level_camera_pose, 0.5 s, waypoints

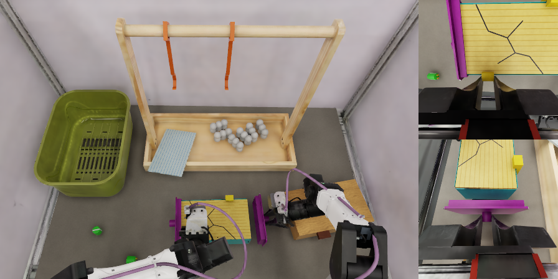R 198 979 267, -87 49 -5, -5 1 100, 22. L -33 950 179, -2 81 58, 100 0 5, 26. Camera 1050, 1 86 50, 100 -1 0
R549745317413549495495501600022 L492738295498581558600500505026

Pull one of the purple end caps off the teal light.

R550743312417555490502520598000 L492738294498582557600500504046
